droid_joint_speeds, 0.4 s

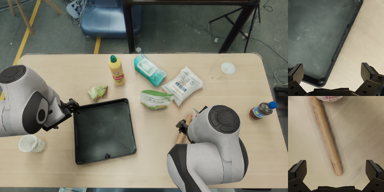R joints 14 -17 -5 -160 -1 144 5, 375 -189 166, 2 1 -100, -65 -76 -2, 85. L joints -7 -7 16 -146 0 134 104, 413 308 166, -10 -5 -99, -64 76 3, 85. Camera 246 -32 893, 38 5 -93, 8 -100 -2

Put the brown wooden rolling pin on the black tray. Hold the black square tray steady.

[0.10, 0.33, -0.04, 0.06, 0.03, 0.25, -0.41, 0.00, 0.04, 0.33, 0.00, 0.17, -0.12, 0.09, 0.59, 0.00]
